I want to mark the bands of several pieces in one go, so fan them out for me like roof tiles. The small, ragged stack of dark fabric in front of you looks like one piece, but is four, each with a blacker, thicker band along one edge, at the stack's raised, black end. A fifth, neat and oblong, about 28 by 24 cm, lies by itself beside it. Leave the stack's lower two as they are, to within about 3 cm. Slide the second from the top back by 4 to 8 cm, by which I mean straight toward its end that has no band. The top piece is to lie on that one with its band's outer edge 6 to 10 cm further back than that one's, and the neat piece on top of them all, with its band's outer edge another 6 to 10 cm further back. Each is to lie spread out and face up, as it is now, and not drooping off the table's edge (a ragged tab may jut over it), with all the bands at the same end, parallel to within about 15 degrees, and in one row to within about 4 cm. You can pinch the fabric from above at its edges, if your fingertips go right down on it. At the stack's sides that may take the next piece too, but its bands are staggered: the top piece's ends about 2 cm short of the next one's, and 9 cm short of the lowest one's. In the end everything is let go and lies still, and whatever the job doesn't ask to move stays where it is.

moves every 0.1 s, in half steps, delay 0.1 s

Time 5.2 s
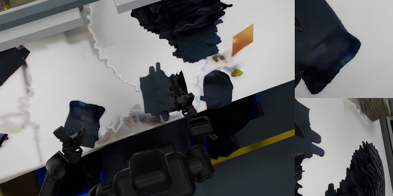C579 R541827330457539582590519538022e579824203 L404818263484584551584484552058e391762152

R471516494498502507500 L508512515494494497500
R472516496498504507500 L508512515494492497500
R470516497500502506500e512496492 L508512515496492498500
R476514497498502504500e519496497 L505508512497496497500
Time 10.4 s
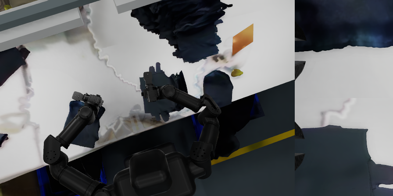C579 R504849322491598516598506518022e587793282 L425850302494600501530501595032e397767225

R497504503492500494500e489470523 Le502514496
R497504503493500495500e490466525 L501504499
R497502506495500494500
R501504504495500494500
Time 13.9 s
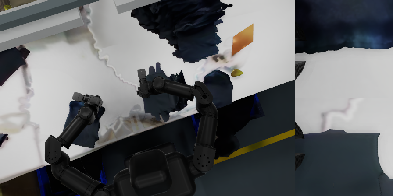C579 R501855321501600500598499518022e577772295 L423855302493600501530501595032e398771224

R499506499 L504510499e503514497
R500508500 L507510499
R500508500 L506508500
R500510497 L506510500
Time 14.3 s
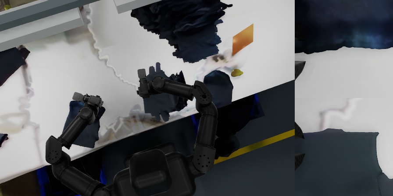C579 R501856321501600500598499518022e576771295 L423856302493600501530501595032e398772224

R500500500 L500500500
R500500500
hold
hold
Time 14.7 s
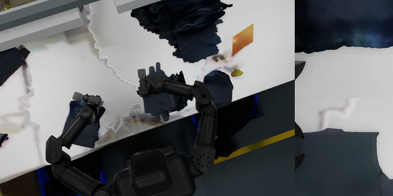C579 R501856321501600500598499518022e576771295 L423856302493600501531501595032e398772224

R499504499
R499508499
R500510500
R501512499
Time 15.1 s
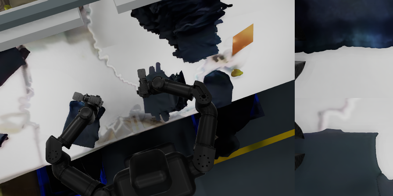C579 R501857322500600500598500518022e576771295 L423856302493600501531501595032e398772224

R500500500
hold
hold
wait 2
R500500500500500500478 L500500500500500500468
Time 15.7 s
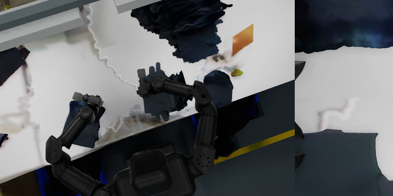C579 R501857322501600500598499518022e576771295 L423856302493600501531501595032e398772224

R500500500500500500478 L500500500500500500468
R501502499500500500486 L501500501501500501477
R503502500500500500492 L501502501501500501492
R503502500500500500492 L501502501500500500492
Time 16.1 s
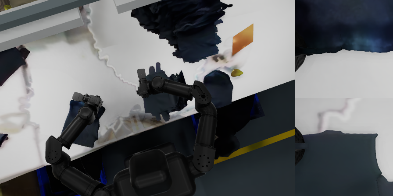C579 R500857322500600500598500518009e575771295 L423855302493600501530501595009e398772224

R503502500500500500492 L501502501500500500492
hold
hold
hold
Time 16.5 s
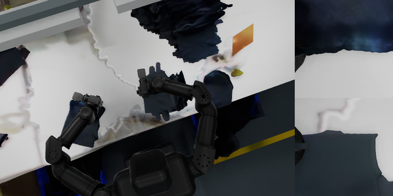C579 R500857322500600500598500518009e575771295 L423855302493600501530501595009e398772224

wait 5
R493494498 L513498502500504500492
R486488496 L524494503500508500492
R479482495 L532490503500512500492
R478484496 L524490503500508500492
R476488497 L521492505501508501492
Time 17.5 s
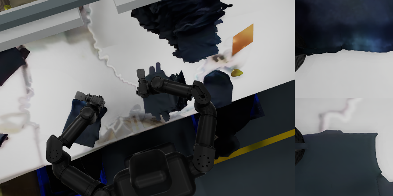C579 R499856321501600500598499518009e574771295 L427855302493600501535502594009e399772225

R477490499 L527496506501510501492
R476490500 L534496507501512499492
R476490500 L532496506501510499492
R474490501 L529496506501510501492
